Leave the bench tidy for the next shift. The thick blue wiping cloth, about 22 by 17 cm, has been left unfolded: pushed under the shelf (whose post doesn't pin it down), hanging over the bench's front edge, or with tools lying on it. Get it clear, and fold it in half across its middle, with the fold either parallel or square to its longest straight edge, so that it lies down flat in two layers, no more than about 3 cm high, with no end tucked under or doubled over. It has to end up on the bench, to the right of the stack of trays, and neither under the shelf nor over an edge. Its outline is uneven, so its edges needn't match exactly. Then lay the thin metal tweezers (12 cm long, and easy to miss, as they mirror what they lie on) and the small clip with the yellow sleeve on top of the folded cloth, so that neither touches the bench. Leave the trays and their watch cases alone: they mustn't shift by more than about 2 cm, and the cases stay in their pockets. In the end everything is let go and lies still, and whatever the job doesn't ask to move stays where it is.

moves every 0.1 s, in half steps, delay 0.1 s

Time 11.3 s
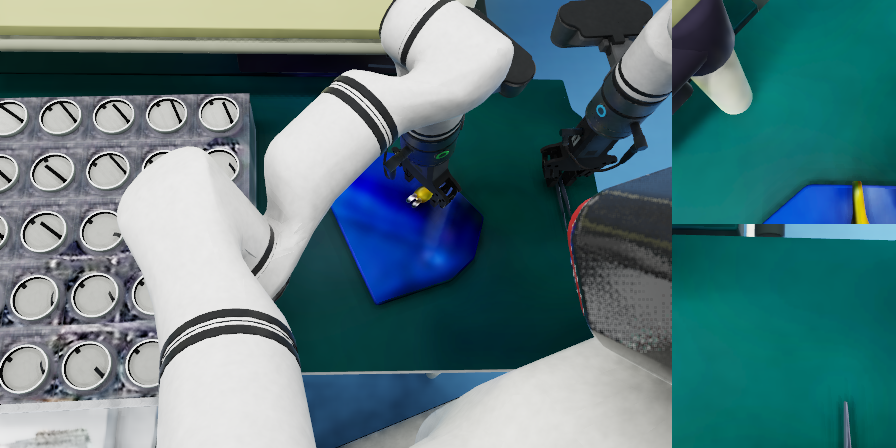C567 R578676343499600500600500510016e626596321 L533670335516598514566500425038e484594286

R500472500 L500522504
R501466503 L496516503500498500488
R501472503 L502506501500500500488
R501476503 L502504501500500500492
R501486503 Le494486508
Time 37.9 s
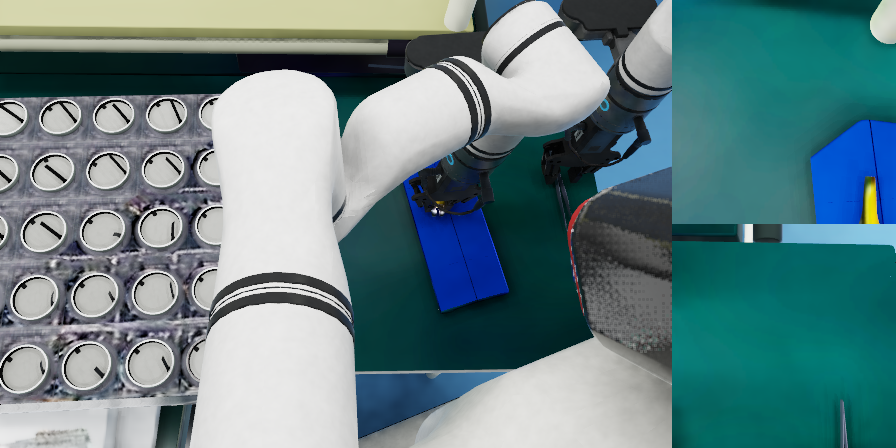C567 R578674343500600500600500509025e628580329 L537673331498599512599500513017e495584292

R499514497 Le496482507
R497510496 Le496478509
R497508496500500500488 L497496505501498498514
R496506498500500500488 L495500502500498500509
R497504496500500500488 L496502500500498500506
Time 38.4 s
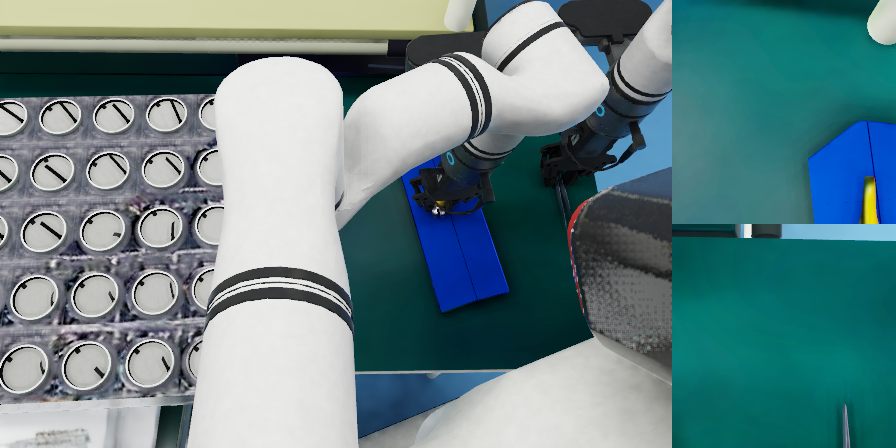C567 R578677343500600500600500509015e627581329 L537673331499599512599500513026e494582293

R497504496500500500494
R497504496500500500494
R497502496 Le500486504
Le502486505
hold
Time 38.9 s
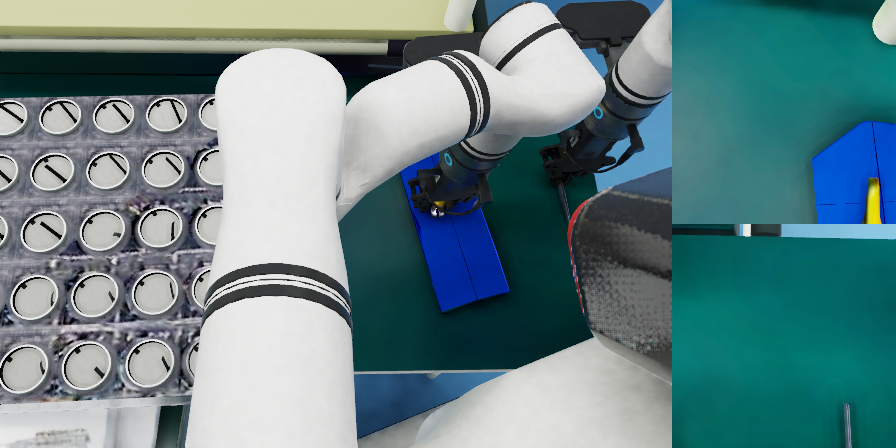C567 R579677343500600501600500509005e627581329 L536673331499599512599500514026e494581294

hold
hold
hold
hold
hold
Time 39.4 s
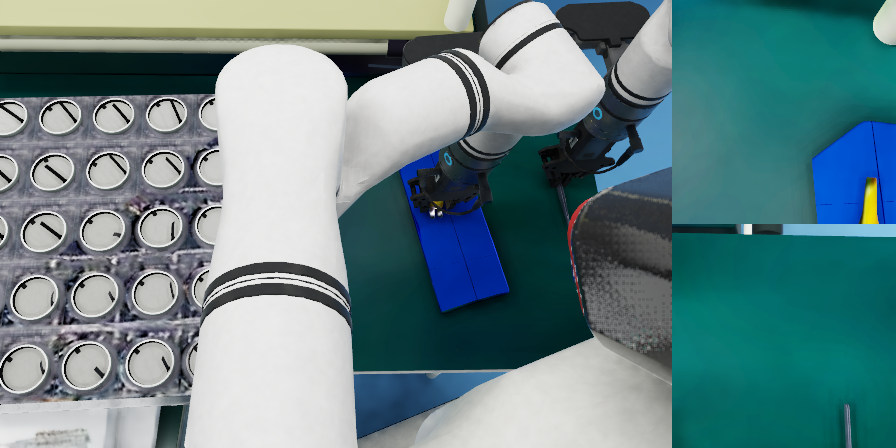C567 R578677343500600500600500509005e627582329 L536673331499599512599500514026e494580294

hold
hold
R498480499 L498474499
R498460499 L498450499
R487460498500498500500 L472446502
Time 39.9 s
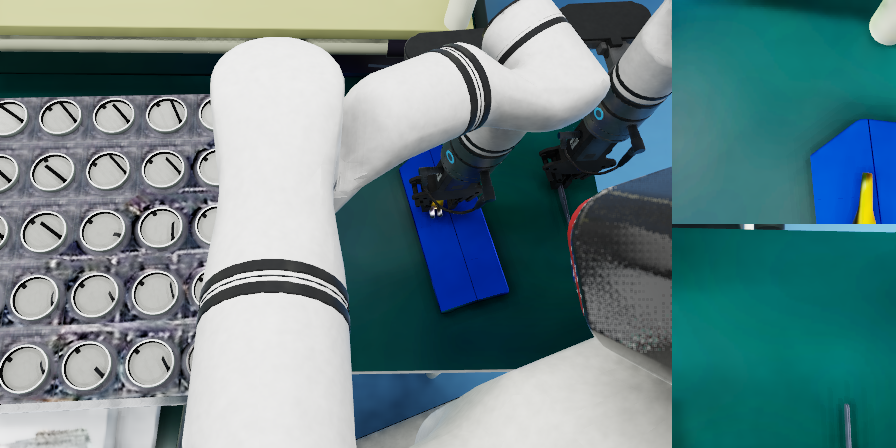C567 R578675342500600500600500509005e627581329 L536670331499599512599499514026e493578294

R479472492 L447454499
R478482491 L447468499
R471486486500496500500 L445474498
R462488482500494500500 L438474494
R462490482500494500500 L436476498
